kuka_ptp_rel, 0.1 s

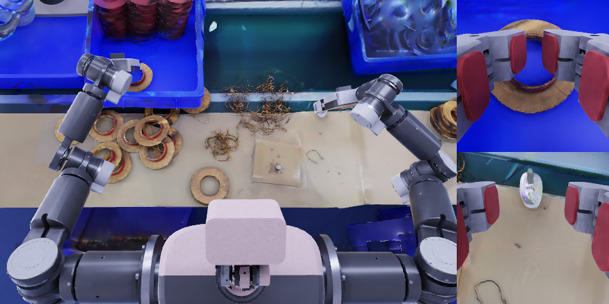R joints -34 73 -145 86 40 -92 -140, 582 -335 92, 36 6 -93, 16 -99 -1, 72. L joints -152 -92 125 -45 -16 70 -29, 733 383 110, 55 0 -83, 0 -100 0, 23. Camera -12 22 1194, 36 0 -93, 0 -100 0

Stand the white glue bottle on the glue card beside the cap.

R: PTP_REL {A1 -0.74, A2 0.59, A3 -0.36, A4 -1.74, A5 -0.83, A6 1.65, A7 -0.54}
R: GRIP(73.1)
L: PTP_REL {A1 -0.85, A2 0.15, A3 -0.16, A4 -3.35, A5 -0.06, A6 3.43, A7 -0.56}
L: GRIP(29.0)
